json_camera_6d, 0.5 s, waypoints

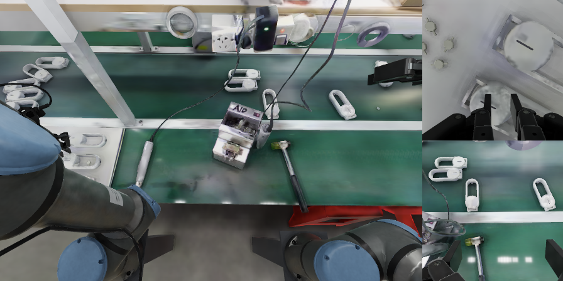R 378 -126 413, 0 -9 100, 100 0 0, 88. L -556 43 744, 1 42 91, 88 -44 20, 23. Camera 762, 0 -42 -91
{"right": {"position": [0.378, -0.126, 0.413], "rotation": [0.003, -0.996, -0.087, 1.000, 0.004, -0.004], "gripper": 0.088}, "left": {"position": [-0.556, 0.043, 0.744], "rotation": [-0.481, -0.796, 0.367, 0.877, -0.439, 0.196], "gripper": 0.023}}

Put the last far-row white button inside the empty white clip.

{"right": {"position": [0.378, -0.126, 0.413], "rotation": [0.004, -0.996, -0.087, 1.000, 0.004, -0.004], "gripper": 0.088}, "left": {"position": [-0.672, 0.011, 0.775], "rotation": [-0.969, -0.224, 0.103, 0.246, -0.882, 0.403], "gripper": 0.022}}
